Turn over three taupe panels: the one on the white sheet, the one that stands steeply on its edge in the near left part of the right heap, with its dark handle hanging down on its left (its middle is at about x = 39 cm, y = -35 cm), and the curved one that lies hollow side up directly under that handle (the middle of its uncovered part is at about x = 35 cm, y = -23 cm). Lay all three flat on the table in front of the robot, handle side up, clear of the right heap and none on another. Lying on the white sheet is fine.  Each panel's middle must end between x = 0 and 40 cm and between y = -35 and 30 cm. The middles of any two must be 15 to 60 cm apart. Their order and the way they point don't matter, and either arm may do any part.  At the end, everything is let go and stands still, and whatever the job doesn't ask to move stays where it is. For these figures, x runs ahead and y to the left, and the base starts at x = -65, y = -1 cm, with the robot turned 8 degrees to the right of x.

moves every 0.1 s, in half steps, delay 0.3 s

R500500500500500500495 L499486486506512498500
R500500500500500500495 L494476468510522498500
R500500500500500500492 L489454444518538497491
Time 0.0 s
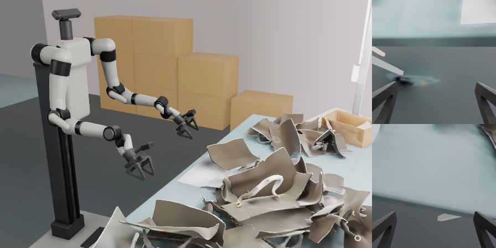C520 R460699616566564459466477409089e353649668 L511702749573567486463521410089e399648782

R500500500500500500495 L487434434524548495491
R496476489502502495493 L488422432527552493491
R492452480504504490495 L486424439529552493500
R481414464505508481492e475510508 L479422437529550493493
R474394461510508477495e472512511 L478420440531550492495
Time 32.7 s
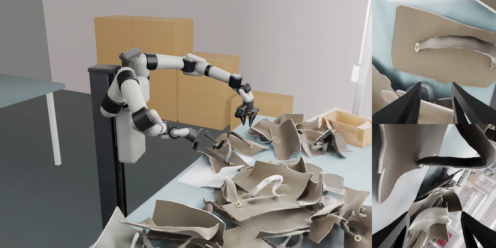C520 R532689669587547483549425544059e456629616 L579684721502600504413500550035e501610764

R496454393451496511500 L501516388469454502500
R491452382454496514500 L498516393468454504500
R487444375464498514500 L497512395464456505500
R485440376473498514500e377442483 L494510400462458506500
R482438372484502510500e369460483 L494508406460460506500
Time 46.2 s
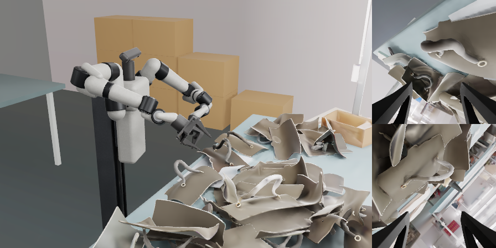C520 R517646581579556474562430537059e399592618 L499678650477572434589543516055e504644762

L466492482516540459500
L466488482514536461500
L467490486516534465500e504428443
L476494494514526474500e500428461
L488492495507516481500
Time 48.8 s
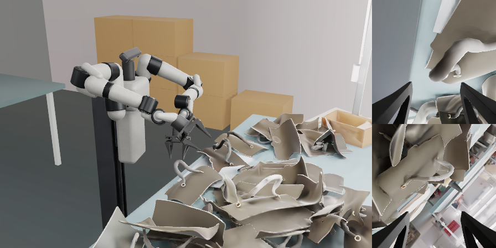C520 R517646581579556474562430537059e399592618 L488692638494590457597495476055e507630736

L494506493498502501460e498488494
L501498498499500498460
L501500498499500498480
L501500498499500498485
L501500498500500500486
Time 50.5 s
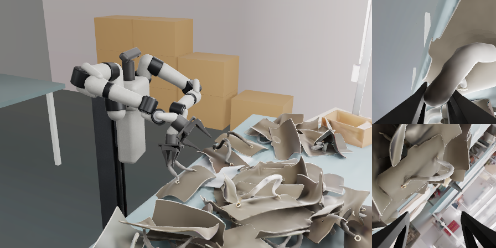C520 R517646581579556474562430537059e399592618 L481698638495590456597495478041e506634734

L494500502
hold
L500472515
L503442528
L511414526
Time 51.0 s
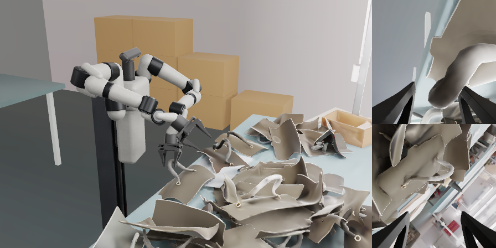C520 R517646581579556474562430537059e399592618 L480698638494590456597495477049e506632735

L513408526
L509422518e499438519
L509440512e497446513
L505470505
L504490499
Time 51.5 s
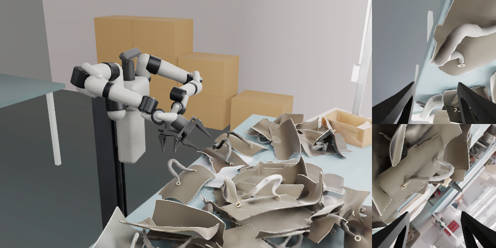C520 R517646581579556474562430537059e399592618 L480677644494590456597495477049e507623739

hold
hold
hold
hold
hold
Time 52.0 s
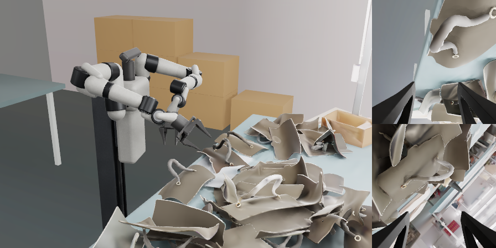C520 R517646581579556474562430537059e399592618 L481674644495589456597494477049e507618740

hold
hold
hold
hold
hold
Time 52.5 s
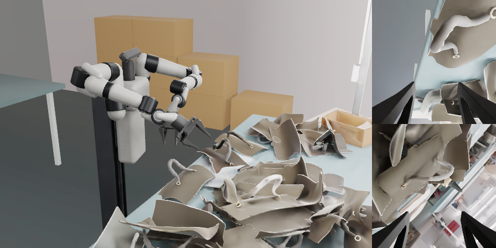C520 R517646581579556474562430537059e399592618 L481674644494590456597495477049e507618741

hold
hold
hold
hold
hold
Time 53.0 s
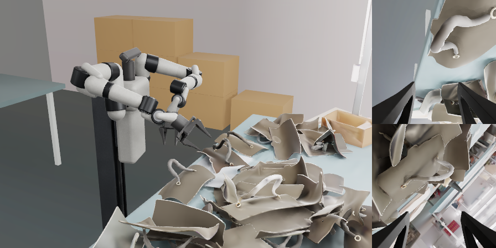C520 R517646581579556474562430537059e399592618 L481674644494590456597495477049e507618741

done
